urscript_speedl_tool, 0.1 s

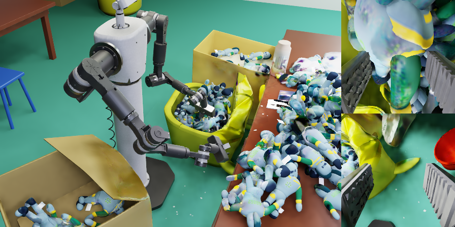R 304 1277 1506, 49 59 64, 37 53 -76, 46. L 243 1379 1981, 18 90 40, -80 -11 59, 49. Camera 1767, 0 56 83, 100 0 0

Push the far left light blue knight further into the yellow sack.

speedl(in_tool([0.000, 0.000, 0.000, 0.00, 0.00, 0.00]), a=5) # right
rq_move(115) # right
speedl(in_tool([0.007, 0.008, 0.026, 0.00, 0.00, 0.00]), a=5) # left
rq_move(100) # left
